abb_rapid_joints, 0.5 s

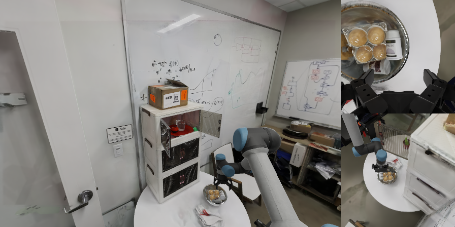R joints -208 -34 95 -142 -97 16, 581 -189 162, -20 -4 -98, -67 -72 16, 85. Camera 33 616 1107, 83 -47 -31, -50 -87 -1
MoveAbsJ [-207.8,-33.8,95.0,-142.1,-97.3,16.4], vmax, fine, tool0;
g_MoveTo 84.9;

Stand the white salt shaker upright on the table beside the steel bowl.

MoveAbsJ [-208.5,-28.4,83.1,-126.9,-95.8,15.2], vmax, fine, tool0;
g_MoveTo 42.1;
